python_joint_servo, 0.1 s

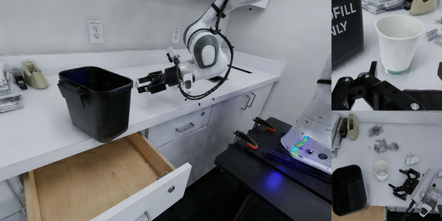R joints 22 21 11 -129 150 139 9, 530 407 78, 55 76 -34, 81 -58 2, 88. Camera 17 759 334, 61 -62 -50, -66 -74 11
arm.servo_j([0.377, 0.361, 0.187, -2.257, 2.624, 2.434, 0.159])
arm.gripper.move(0.088)

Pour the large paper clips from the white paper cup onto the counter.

arm.servo_j([0.352, 0.303, 0.191, -2.335, 2.584, 2.376, 0.199])
